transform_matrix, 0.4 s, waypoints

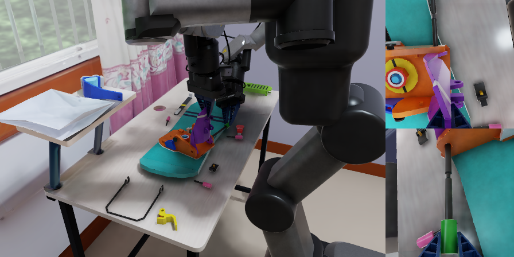R 229 -166 42, -19 77 -61, 84 -19 -50, 15. L 247 9 158, -3 -17 -99, -97 24 -1, 4. Camera -64 816 601, 35 -79 -50, -91 -41 0
right matrix: 0.501 0.844 -0.189 0.229 0.609 -0.188 0.771 -0.166 0.615 -0.502 -0.608 0.042; gripper: 0.015
left matrix: -0.233 -0.972 -0.033 0.247 -0.957 0.235 -0.167 0.009 0.170 -0.007 -0.985 0.158; gripper: 0.004

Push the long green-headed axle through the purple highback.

right matrix: 0.501 0.844 -0.191 0.230 0.607 -0.185 0.772 -0.157 0.617 -0.503 -0.606 0.043; gripper: 0.000
left matrix: -0.233 -0.972 -0.033 0.247 -0.958 0.235 -0.167 0.009 0.170 -0.008 -0.985 0.158; gripper: 0.000
